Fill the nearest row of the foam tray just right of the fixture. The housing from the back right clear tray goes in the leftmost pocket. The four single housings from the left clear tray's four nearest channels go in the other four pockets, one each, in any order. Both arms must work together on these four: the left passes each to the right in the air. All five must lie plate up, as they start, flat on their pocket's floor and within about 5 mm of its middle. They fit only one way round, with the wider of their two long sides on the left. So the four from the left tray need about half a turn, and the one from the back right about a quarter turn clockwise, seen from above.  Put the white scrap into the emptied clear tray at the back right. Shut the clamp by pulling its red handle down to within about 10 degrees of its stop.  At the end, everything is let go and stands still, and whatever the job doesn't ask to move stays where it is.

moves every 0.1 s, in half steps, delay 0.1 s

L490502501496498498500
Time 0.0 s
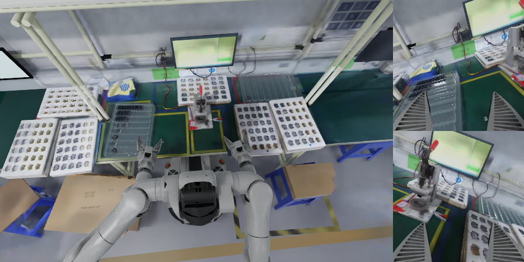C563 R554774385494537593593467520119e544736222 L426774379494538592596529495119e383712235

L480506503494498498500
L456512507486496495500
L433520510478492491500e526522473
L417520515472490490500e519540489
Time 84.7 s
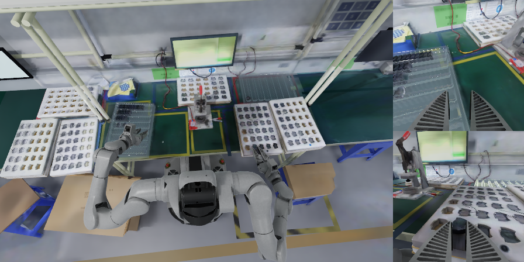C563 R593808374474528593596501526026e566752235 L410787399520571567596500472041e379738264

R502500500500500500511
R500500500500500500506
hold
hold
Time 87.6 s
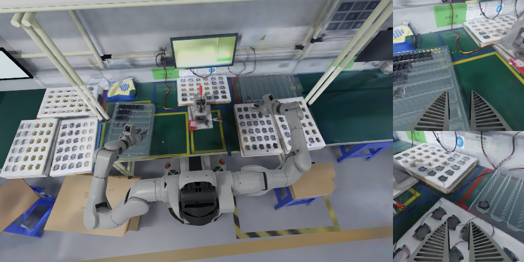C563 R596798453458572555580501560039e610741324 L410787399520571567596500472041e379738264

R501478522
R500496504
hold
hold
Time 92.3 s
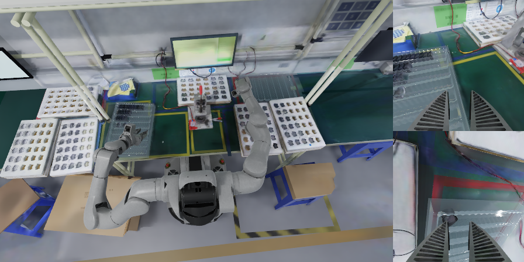C563 R596813485534584541474466590039e569729365 L410787399520571567596500472041e379738264

hold
hold
R496500502
R496500502
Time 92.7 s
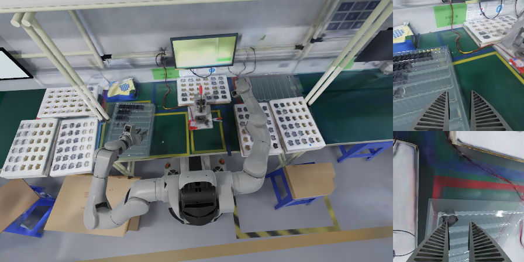C563 R596813485534585541474466590039e569729365 L410787399520571567596500472041e379738264

R496500502
hold
hold
hold
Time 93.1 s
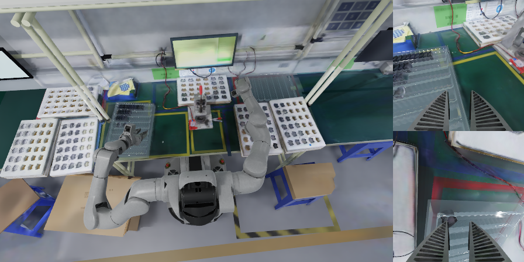C563 R596813485534585542473466590039e568729366 L410787399520571567596500472041e379738264

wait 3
R500502500
R500504500
hold
R500502500
R500502500
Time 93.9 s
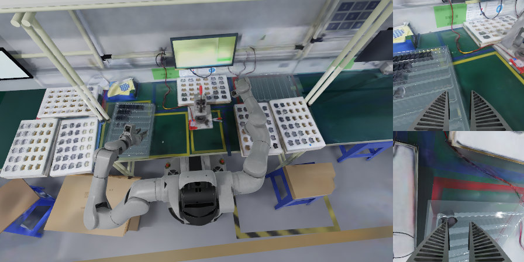C563 R596813485534585542473466590039e568729366 L410787399520571567596500472041e379738264

R500504498
R500504498
R504502498
R506502500
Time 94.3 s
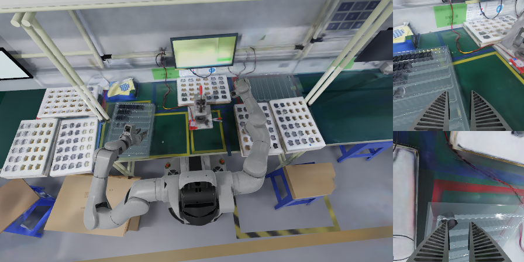C563 R596814485533585542473466590039e568730365 L410787399520571567596500472041e379738264

R504502500
hold
R500502500
R500504500
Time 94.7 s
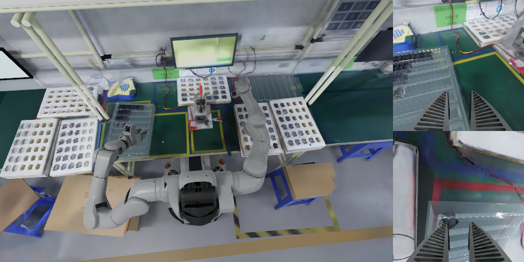C563 R596814485534584542473466590039e567730365 L410787399520571567596500472041e379738264

R500500500
hold
hold
hold
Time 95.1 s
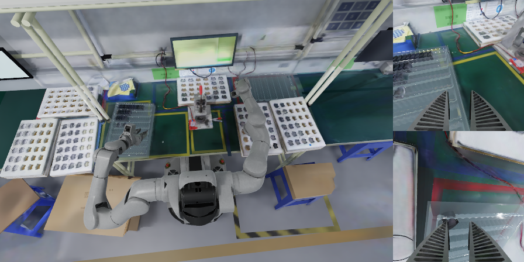C563 R596814485534584542473466590039e567730366 L410787399520571567596500472041e379738264

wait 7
R500500500
hold
R500498502
R498498506502500500500
R498498508504500500500e510504497
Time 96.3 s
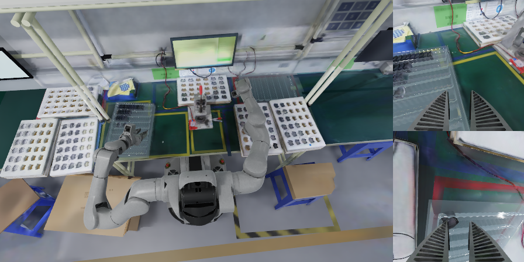C563 R596814485534584542473466590039e567729366 L410787399520571567596500472041e379738264

R497498510e512504495
R501496510506500500500
R499488510e512506495
R503498510506500500500e510510493
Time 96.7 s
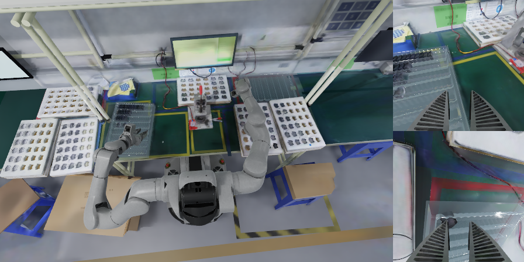C563 R595813487533584544473464589039e568729366 L410787399520571567596500472041e379738264

R510508505
R506506508504500500500
R495504510e504508496
R500506508506500500500
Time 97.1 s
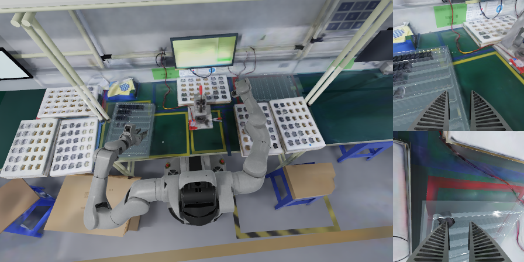C563 R596814487533583545473462589039e568730365 L410787399520571567596500472041e379738264

R504502508
R504502506e498508498
R504498504504500500500
R504498504e506508494
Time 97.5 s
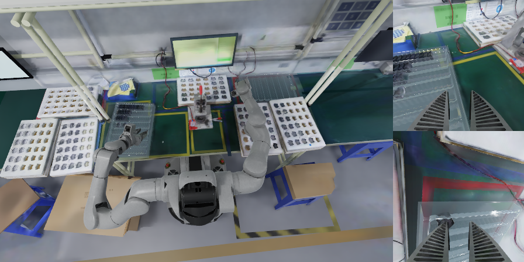C563 R595814489533582547473460588039e569731365 L410787399520571567596500472041e379738264

R506502500e496508498
R504514492
R500508498
R500500500
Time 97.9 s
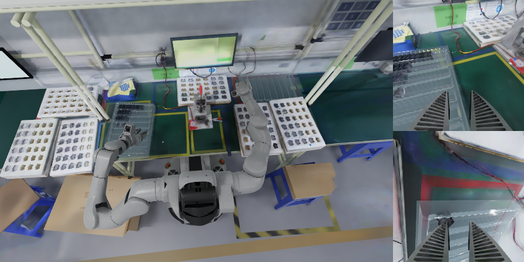C563 R596814489533581548474459587039e570732364 L410787399520571567596500472041e379738264

hold
hold
R504502500
R504500500
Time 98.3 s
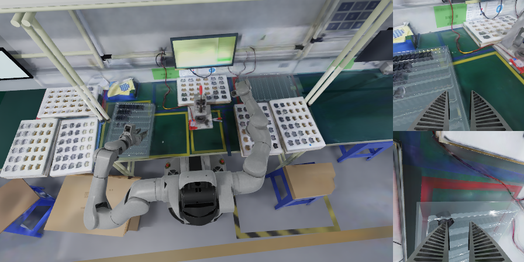C563 R596814489533581548474459587039e570732364 L410787399520571567596500472041e379738264

hold
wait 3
R500498500
R500494500
R502492498498500500500
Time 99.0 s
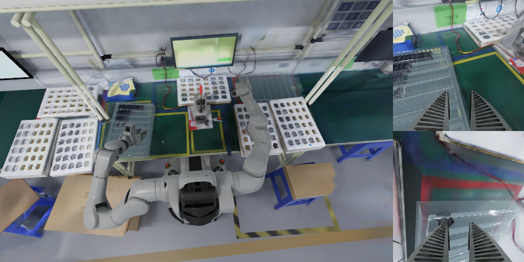C563 R596814489533581548474459587039e570732364 L410787399520571567596500472041e379738264

R504490500e488490507
R502492498496500500500
R497504490494500500500
R495500490494500500500
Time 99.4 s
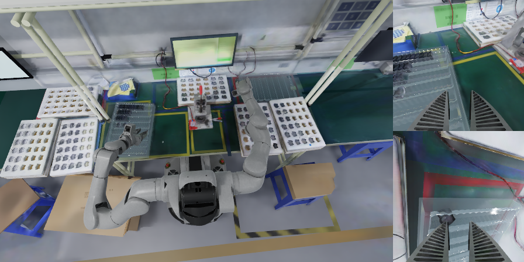C563 R597814487533583545474462589039e569731365 L410787399520571567596500472041e379738264

R496496494
R496496494496498500500
R502498492494498500500
R502498494
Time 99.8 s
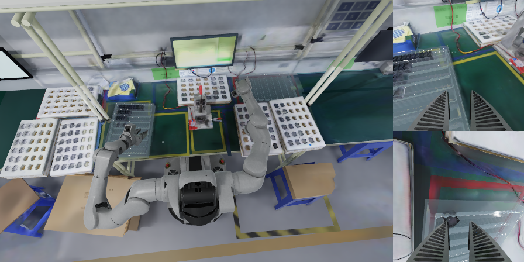C563 R598814485533584542474465590039e569731365 L410787399520571567596500472041e379738264

R494496496e508494500
R496498494498500500500
R504500494e500492502
hold
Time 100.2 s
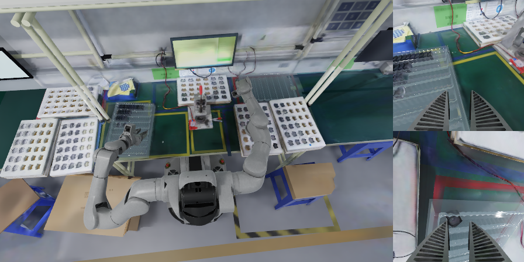C563 R597814484534585541473467591039e569730365 L410787399520571567596500472041e379738264

R496492504
R498494504
Re496494504
hold
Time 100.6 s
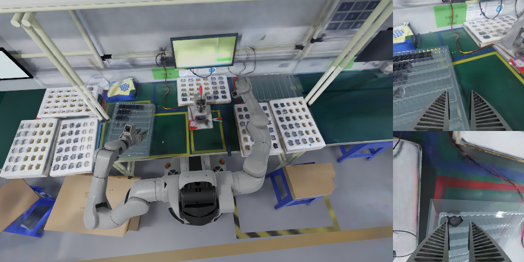C563 R597814484533585541474467591039e570730365 L410787399520571567596500472041e379738264

R496498502
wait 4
R498504500
R498506500
R500508500498498498500
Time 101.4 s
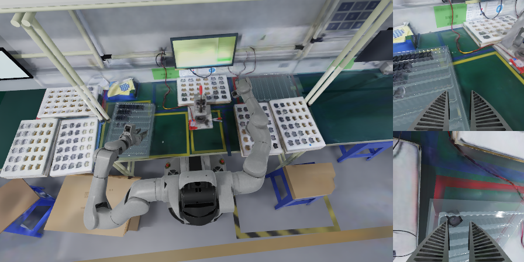C563 R597814484533585541474467590039e569730365 L410787399520571567596500472041e379738264

R500510500
R498508502
R500500500
R500500500
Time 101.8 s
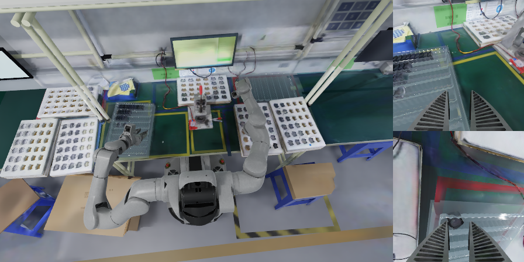C563 R596815484533585541472467590039e567730365 L410787399520571567596500472041e379738264

R506502498
R506502498
hold
hold
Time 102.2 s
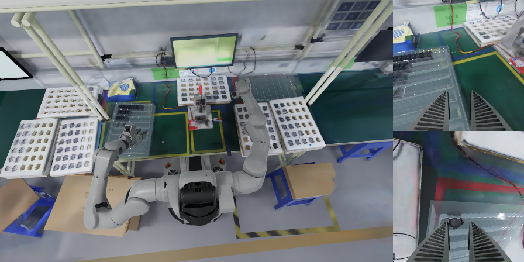C563 R596815484533585541472467590039e568730365 L410787399520571567596500472041e379738264

R500502498500496498500
R500502496498492494500
R508504492496492492500e518506493
R504502494496492492500
R502500494498490492500
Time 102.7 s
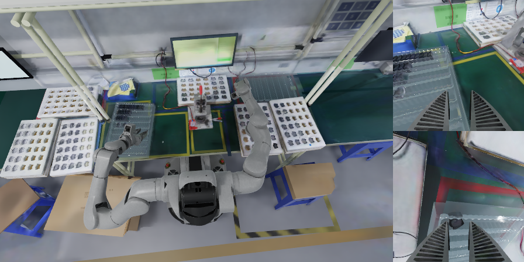C563 R596815484535584542466470589039e571731364 L410787399520571567596500472041e379738264

R502500492498490492500
R506504492496490492500
R504504492496490492500
R502502492496490492500
